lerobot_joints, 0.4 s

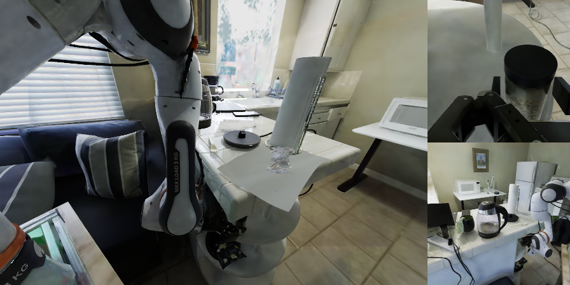R joints -3 52 -7 -138 -149 108 11, 459 -214 -263, 68 -62 -40, -68 -73 -2, 58. Camera 117 -315 227, 75 51 -43, 57 -82 3
{"j1.pos": -2.7, "j2.pos": 51.7, "j3.pos": -6.9, "j4.pos": -138.1, "j5.pos": -149.2, "j6.pos": 108.4, "j7.pos": 11.1, "grip.pos": 66}

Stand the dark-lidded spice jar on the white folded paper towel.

{"j1.pos": -1.4, "j2.pos": 51.7, "j3.pos": -8.0, "j4.pos": -137.1, "j5.pos": -148.6, "j6.pos": 111.1, "j7.pos": 10.2, "grip.pos": 66}
